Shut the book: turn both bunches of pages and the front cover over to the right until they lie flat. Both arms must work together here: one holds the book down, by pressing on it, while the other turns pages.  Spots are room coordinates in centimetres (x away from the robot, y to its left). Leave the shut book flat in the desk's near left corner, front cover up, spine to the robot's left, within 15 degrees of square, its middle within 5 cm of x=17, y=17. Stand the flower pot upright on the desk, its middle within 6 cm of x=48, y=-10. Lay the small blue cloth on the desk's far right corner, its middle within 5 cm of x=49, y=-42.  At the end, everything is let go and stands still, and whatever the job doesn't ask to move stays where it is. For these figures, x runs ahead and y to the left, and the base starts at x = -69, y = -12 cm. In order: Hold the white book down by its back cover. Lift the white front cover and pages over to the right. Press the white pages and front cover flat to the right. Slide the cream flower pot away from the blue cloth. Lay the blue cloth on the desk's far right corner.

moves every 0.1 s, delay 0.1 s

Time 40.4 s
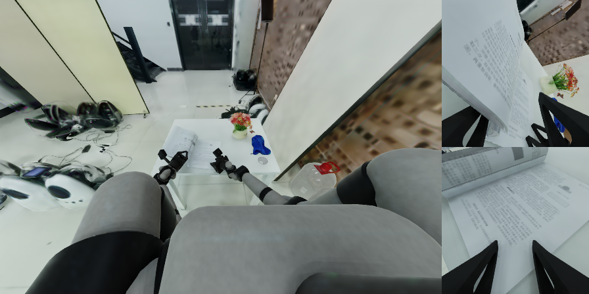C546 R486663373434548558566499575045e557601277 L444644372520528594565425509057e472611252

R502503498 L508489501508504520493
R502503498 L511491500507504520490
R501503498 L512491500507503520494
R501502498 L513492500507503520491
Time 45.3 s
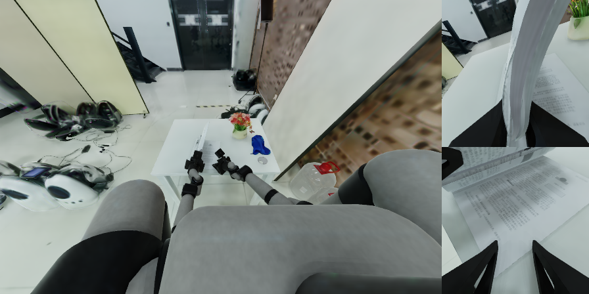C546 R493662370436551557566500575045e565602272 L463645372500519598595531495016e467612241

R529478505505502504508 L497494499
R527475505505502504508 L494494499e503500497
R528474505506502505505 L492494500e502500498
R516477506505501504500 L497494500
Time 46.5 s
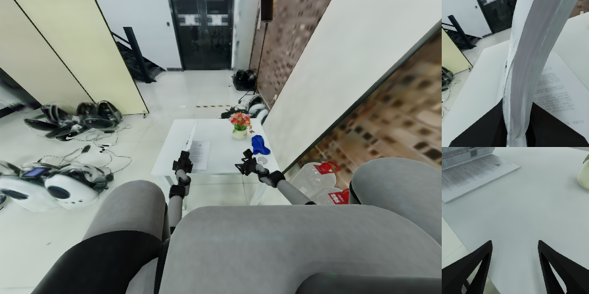C546 R532656368440544566574500568060e586601258 L443645369493521598595532500016e463611240

R512478504505500504505 L489494502502500499490
R517474504506500506505 L486494502
R530473506507501505500 L477493502502499499490
R517478506505500503500 L487494502
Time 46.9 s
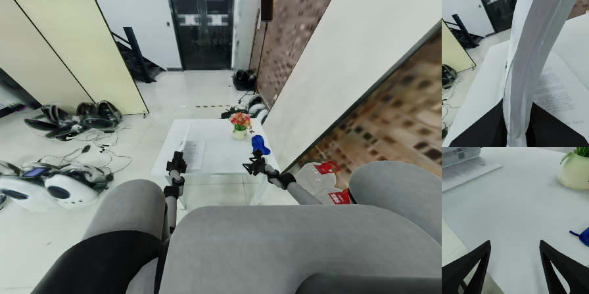C546 R544654367440542568575500566064e591599254 L434645369491521597595531502016e461611241

R511477504505500504505 L490494502501500499490
R517474504506500505505 L487494502501500499490
R529475505507501504500 L478494501502499499490
R516478506506500503500 L487494502
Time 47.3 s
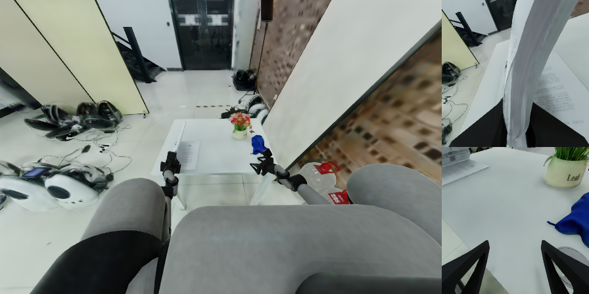C546 R554651366441539571577500564068e595597251 L425645368488521597595531505016e459610242

R505481505505500503500 L490496503
R503481505505500503500 L489498503501501499490
R503480506505500503500 L489497503
R497480508505499503500 L496500502501501504490
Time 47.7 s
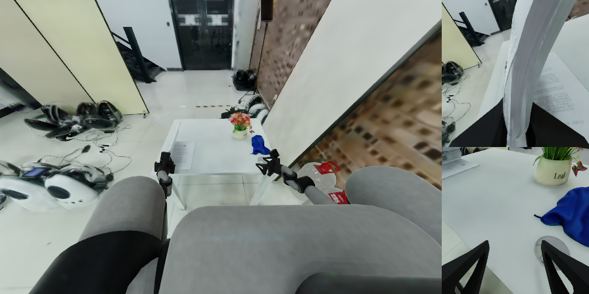C546 R560651365442539572578501563068e597596249 L419645368487520597595531506016e457610244

R492481508505498503500 L501505502501502507490
R491481508505498503500 L506506503501501512490
R491480508505499503500 L512507503500501513490
R492481509505499503500 L514506502500501511490
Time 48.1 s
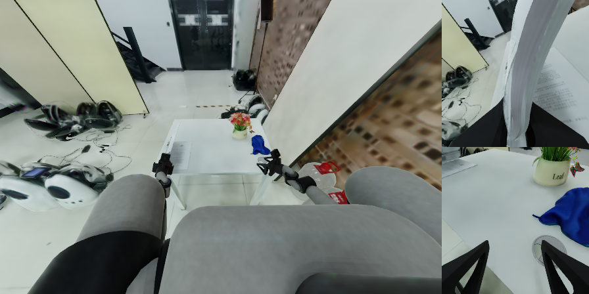C546 R559651365441538571577501563068e598596249 L417647368484518597589546507016e456609245

R492482508505499502500 L512503502500502505490
R494485507504499502500 L512503502500502505490
R495490504 L514504503500502507490
R498494503 L515505503500502509490
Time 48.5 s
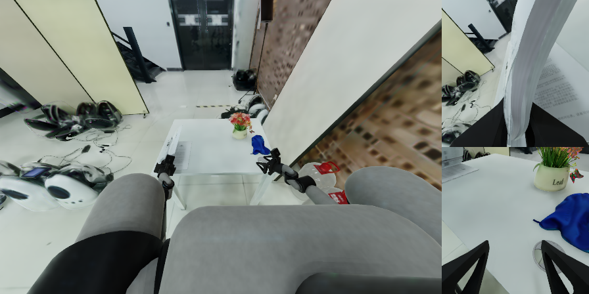C546 R558648366440535572577501564068e598596249 L419649368481517597583555507015e455609246

R499495502 L515505503500502508490
R499496502 L514503502500502505490
R499497501 L513500502
L512500502
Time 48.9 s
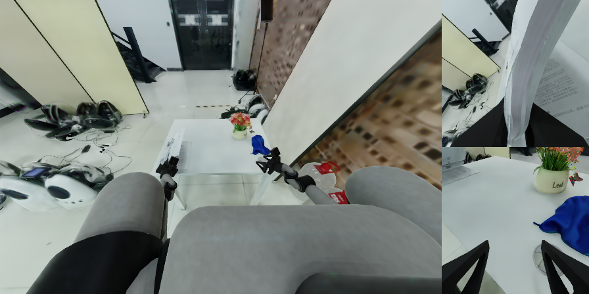C546 R558647366440534572577500564068e597596250 L420651368479516597578562507015e455609247

L511501502
L511500502
L511500502
L510500502
L508500502
L506500501
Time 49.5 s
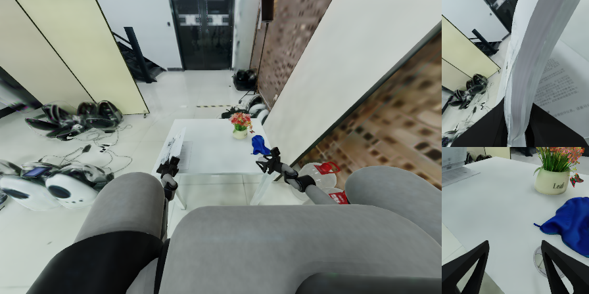C546 R558647366440534572577500564068e597596249 L421651368480515597578562506015e455609247

L505500501
L504500501
L503499501
L502500500
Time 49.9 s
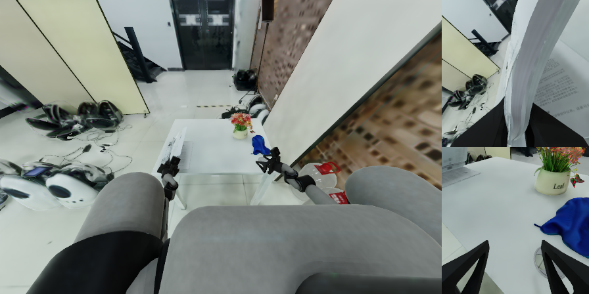C546 R558647366440534572577500564068e597596250 L422651368481515597578562506015e455609247

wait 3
L501499494500501500519
L501499488500501500519
L498498474500499500524
L492501463499497501511
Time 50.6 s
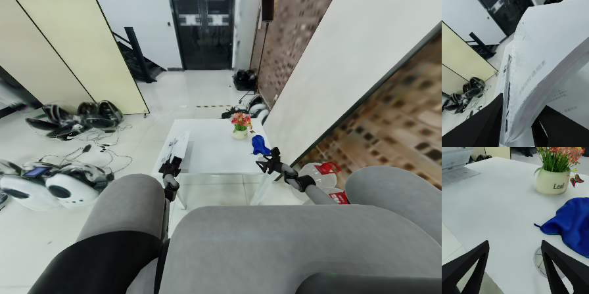C546 R558647366440534572577500564068e597596250 L426650365484515598580560503036e457609242

L490501462499497501505e510502466
L486491468496497498511e511500466
L489478474494497493510
L491465486492497490517
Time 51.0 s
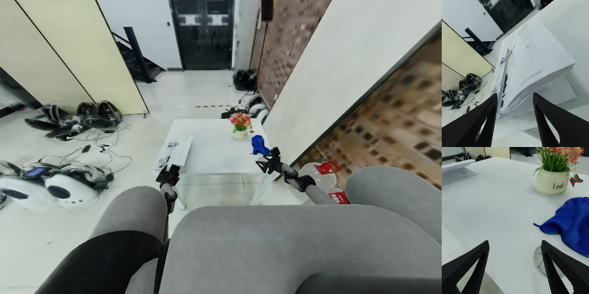C546 R558647366440534572577500564068e597596250 L426646353485520597583556501051e460610230

L490467491489497488512
L491478494492498492507
L488482496491498491510
L485483495487497487510
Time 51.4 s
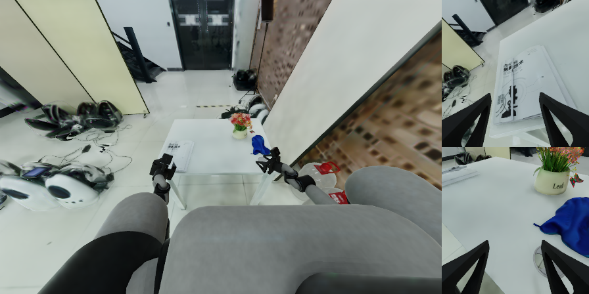C546 R558647366440534572577500564068e597596250 L426637352490535593591541494066e461610225

L480476498488497487512
L480481502489498487507
L482491500493498493500
L483492499493498494507
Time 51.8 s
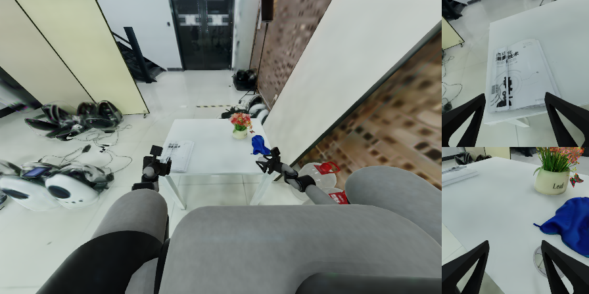C546 R558647366440534572577500564068e597596250 L421629352497549587597524491077e458609229

L484493499492498492507
L479490499492497493500
L485491501496498496500
L486495499496497497506
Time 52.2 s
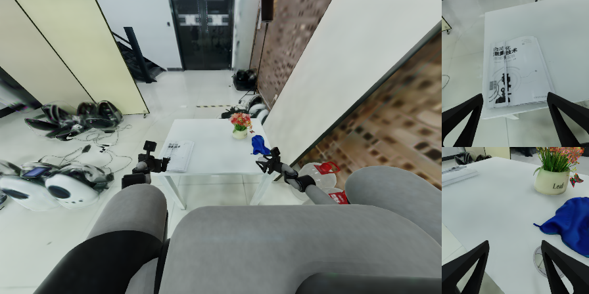C546 R558647366440534572577500564068e597596250 L419627353503556583599512488083e454609234

L486497497494497496506
L483496497494497495500e482493508
L483494499495498496500
L483496498494498496500
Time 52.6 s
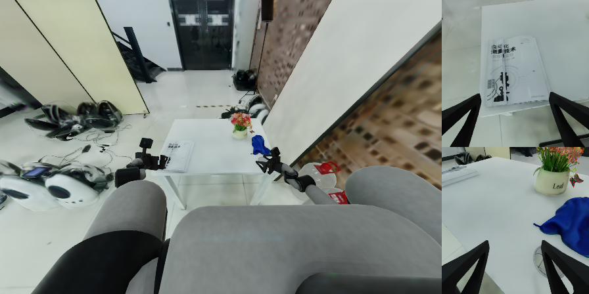C546 R558647366440534572577500564068e597596250 L417626353508561579599503488088e451607237

L486496498496497497500
L488497498498497500500
L490499497498498501500
L490500496498497501500
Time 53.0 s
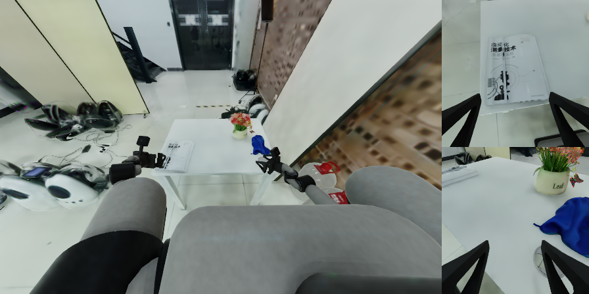C546 R558647366440534572577500564068e597596250 L416625353510563577599500488088e448606239

L490500497499497501500
L490500497
L492500498
L495499499
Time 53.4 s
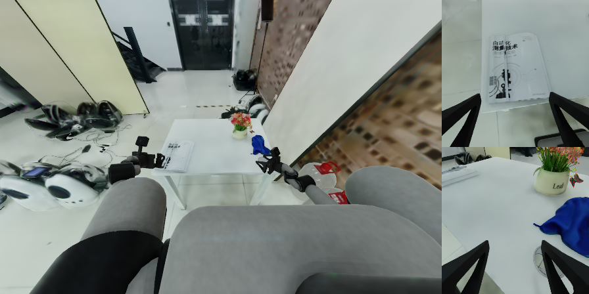C546 R558647366440534572577500564068e597596250 L415626352508563577599500489088e447606239

L497499499
L498499499
hold
hold
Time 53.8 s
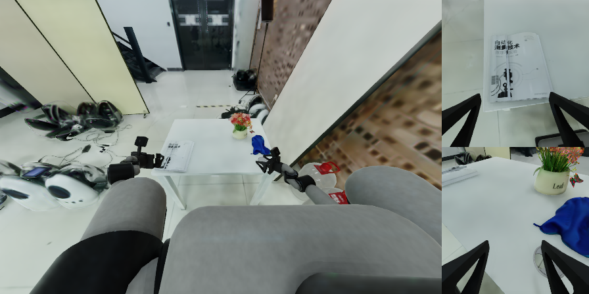C546 R558647366440534572577500564068e597596250 L414625352508563577599500490088e447606240

hold
B506499500
B511499500
B515499500
B518499500
B519499500
B519499500
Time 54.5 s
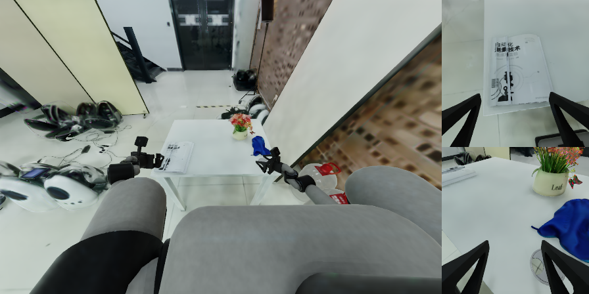C546 R558647366440534572577500564068e597596250 L414625352508563577599500490088e447606239

B519499500
B519499500
B519499500
B519499500
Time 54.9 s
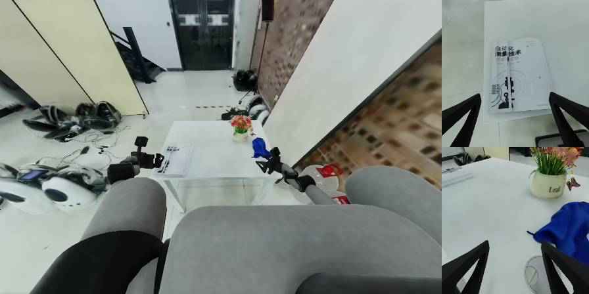C546 R558647366440534572577500564068e597596250 L414625352508563577600500490088e447606239

B520499500
B520499500
B520499500
B519499500
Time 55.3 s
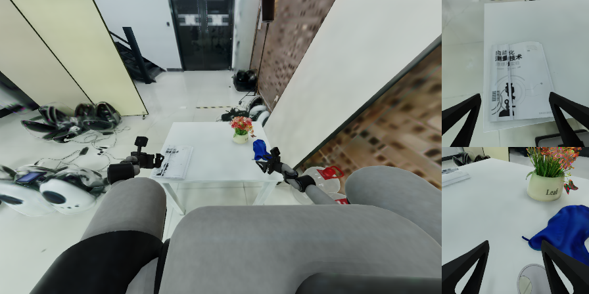C546 R558647366440534572577500564068e597596250 L414625352508563577600500490088e447606239

B519499500
B519499500
B519499500
B519499500
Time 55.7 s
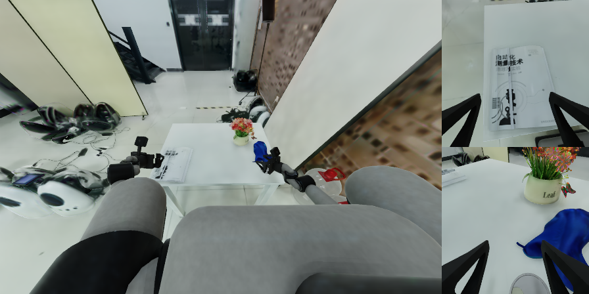C546 R558647366440534572577500564068e597596250 L414625352508563577600500490088e447606239

B519499500
B519499500
B519498500
B519498500
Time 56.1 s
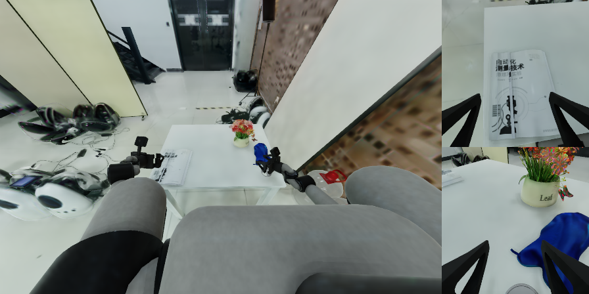C546 R558647366440534572577500564068e597596250 L414625352508563577600500490088e447606239

B519498500
B520499500
B520499500
B520499500
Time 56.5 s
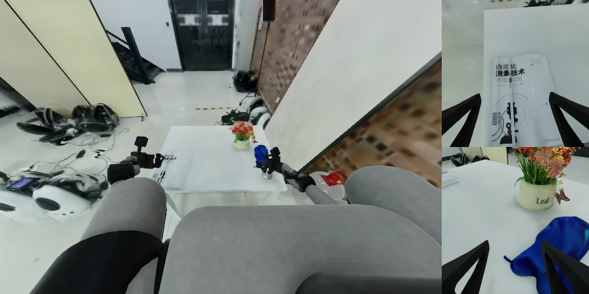C546 R558647366440534572577500564068e597596250 L414625352508563577600500490088e447606239

B519499500
B519499500
B519499500
B519499500
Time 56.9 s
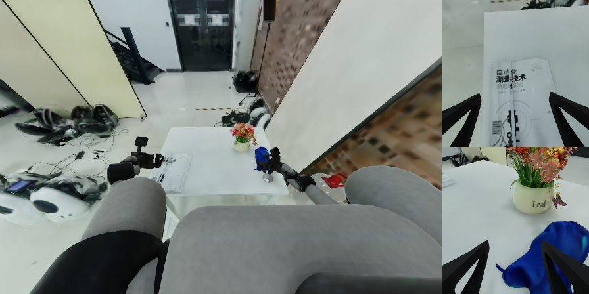C546 R558647366440534572577500564068e597596250 L414625352508563577600500490088e447606239

B519499500
B519499500
B519499500
B519499500
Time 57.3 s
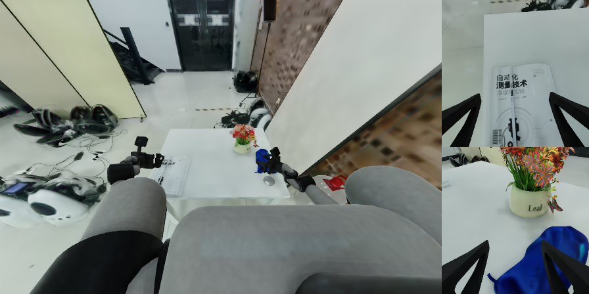C546 R558647366440534572577500564068e597596250 L414625352508563577600500490088e447606239

B519499500
B520499500
B520499500
B520499500
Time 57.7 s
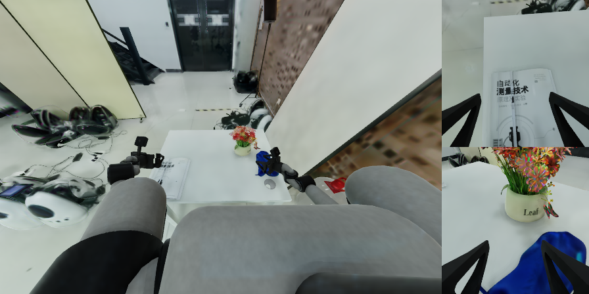C546 R558647366440534572577500564068e597596250 L414625352508563577600500490088e447606239

B519499500
B519499500
B519499500
B519498500
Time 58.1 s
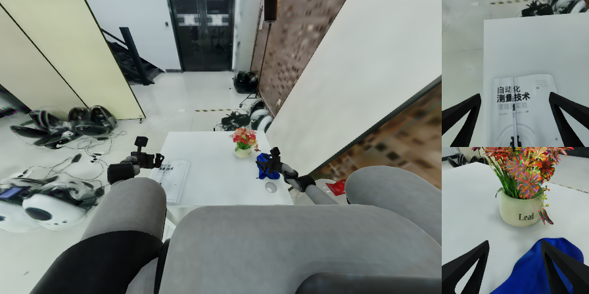C546 R558647366440534572577500564068e597596250 L414625352508563577600500490088e447606239

B519498500
B514499500
B510499500
B505499500
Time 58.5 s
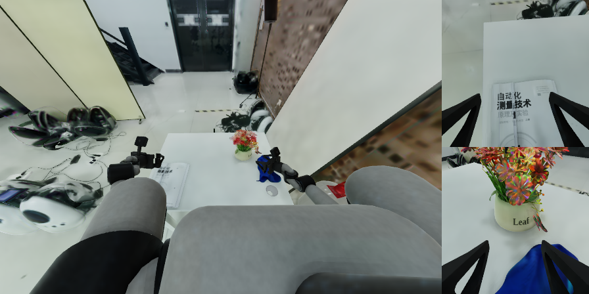C546 R558647366440534572577500564068e597596249 L414625352508563577600500490088e447606239

hold
hold
hold
R493501497501508501508
R486502493503516501508
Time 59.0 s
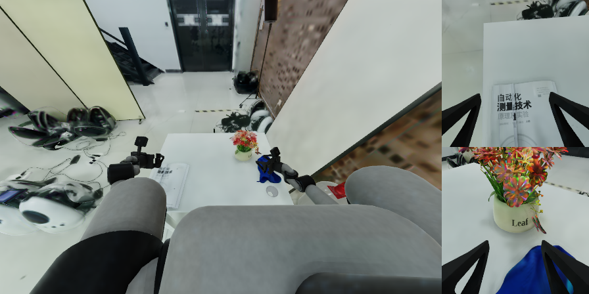C546 R558645367443532575579499561071e595598248 L414625352508563577600500490088e447606239

R478506488503519503511
R477512485502519504507
R479511495503520503509
R478509505504520502505
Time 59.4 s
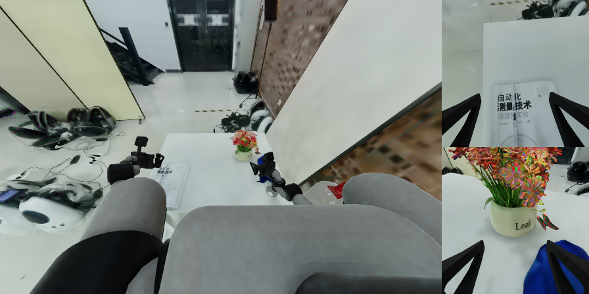C546 R549648364465527590593499537083e585604243 L414625352508563577600500490088e447606239

R477512514505519502506
R478513520505519502500
R483512525505514502500e446511523
R487507528505508502500e453505527
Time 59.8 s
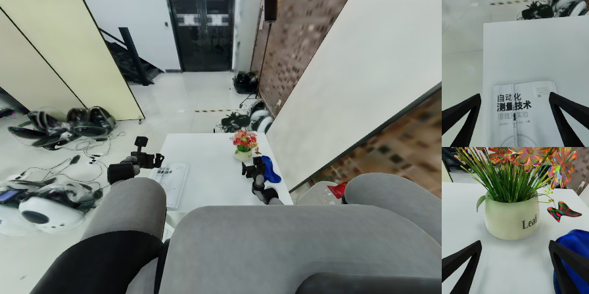C546 R541655369487521597599499513089e568610248 L414625352508563577600500490088e447606239

R494506527503504501500
R494504524
R496499521501499501500
R496499518500498500500e487496516
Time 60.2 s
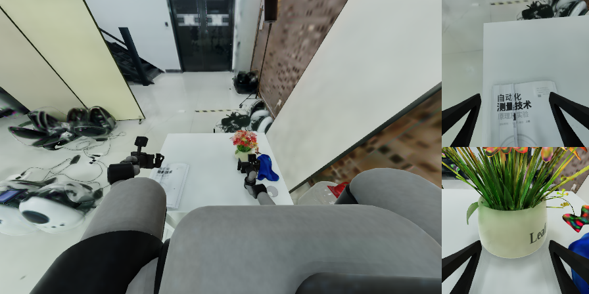C546 R540657379491518598600500509089e558610257 L414625352508563577600500490088e447606239

R491499518500494500500e489495517 Le495497499
R486500519500491501500 Le495497498
R483498521500489500500
R483497522500489500500
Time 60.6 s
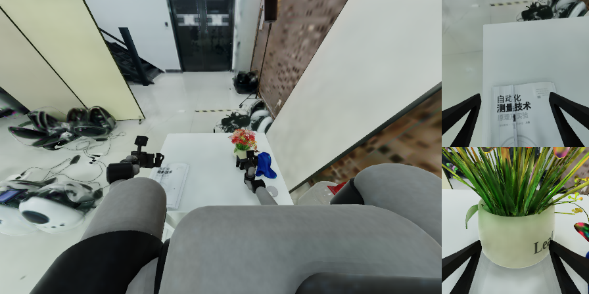C546 R536659386481519596598500520089e555607266 L414625353508563577599500490088e446606239

R479496523501487500500
R476495523501486500500
R473494523501486500500
R470493523501486500500
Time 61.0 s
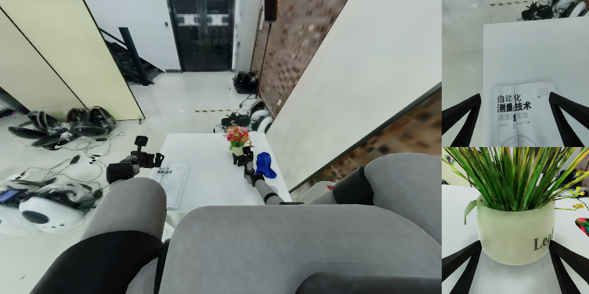C546 R528660393464519591593500537089e554602278 L414625353508563577599500490088e446606239

R465491523501487500500
R463496521501489500500
R464504516500491500500 L503501502
R467508512499493500500
